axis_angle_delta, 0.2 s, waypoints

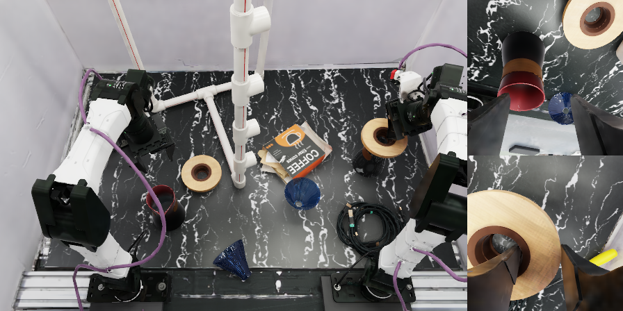R 384 -402 154, 48 17 -86, 35 -94 1, 41. L 274 235 189, 10 -3 -99, 46 -88 7, 64. Camera -171 20 976, 50 2 -86, 1 -100 -2

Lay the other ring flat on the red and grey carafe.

right position: -0.5 0.3 -1.2; rotation: 0.13 0.99 0.01 1.7; gripper: 2.5
left position: 3.0 -2.0 -4.0; rotation: 0.27 -0.45 -0.85 15.0; gripper: 6.0
